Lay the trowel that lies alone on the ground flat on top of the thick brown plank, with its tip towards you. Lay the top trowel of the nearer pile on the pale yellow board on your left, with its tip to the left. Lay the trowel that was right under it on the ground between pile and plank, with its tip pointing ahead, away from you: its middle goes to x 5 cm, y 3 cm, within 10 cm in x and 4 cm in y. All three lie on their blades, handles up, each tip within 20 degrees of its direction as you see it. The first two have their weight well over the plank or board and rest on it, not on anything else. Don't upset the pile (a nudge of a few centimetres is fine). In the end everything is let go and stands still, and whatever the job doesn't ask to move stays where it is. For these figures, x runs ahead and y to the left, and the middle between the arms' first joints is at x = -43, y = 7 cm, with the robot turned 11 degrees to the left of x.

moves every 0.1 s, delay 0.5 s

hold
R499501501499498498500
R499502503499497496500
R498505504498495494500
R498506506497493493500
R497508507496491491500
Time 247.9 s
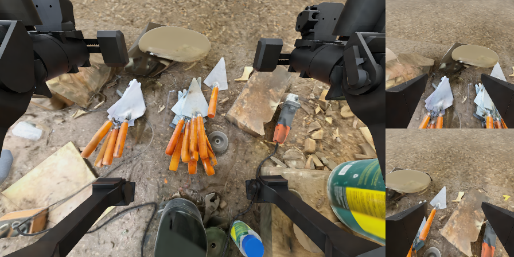C575 R560578324500565576600500501086 L448575323500563577600499500086

R496508508496489489500
R495510508495487488500
R495512509495486487500
R494513510495485486500
R493515511494483485500
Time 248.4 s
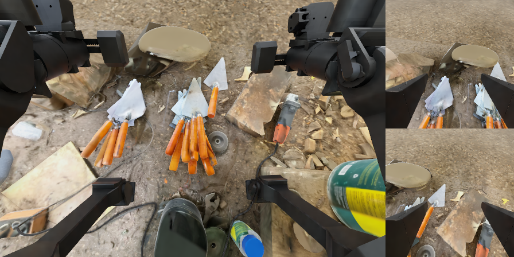C575 R559581326499569573599490511086 L448575323500563577600499500086

R492516511493481484500
R492518511493480484500
R492519511493478484500
R492520511493477484500
R490521511493476484500
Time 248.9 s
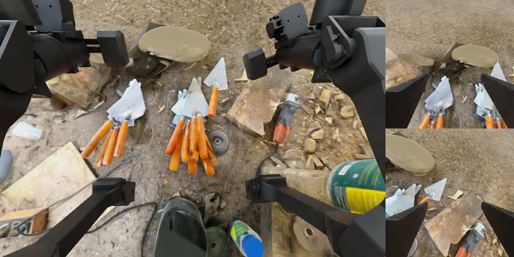C575 R556587330497575566590474534086 L448575323500563577600499500086

R490523511493475484500
R491523510492474485500
R490524509492473485500
R489524509493472486500
R489526509493472487500
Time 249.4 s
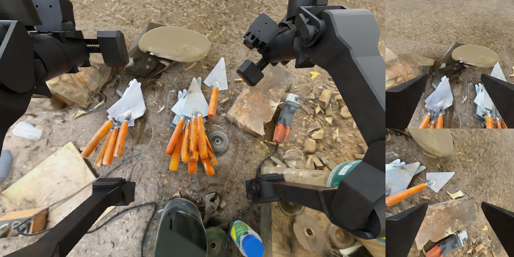C575 R552598336496585553557458571086 L448575323500563577600499500086

R490526507492471487500
R490527506492471488500
R489527505493471489500
R489527505493471490500
R490527504493472491500
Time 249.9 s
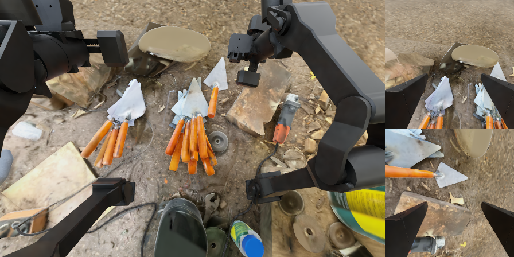C575 R547609340495592540513461591086 L448575323500563577600499500086

R491526503493472492500
R491526501493473493500
R492524501493474494500
R492523500494475495500
R492522500494476495500
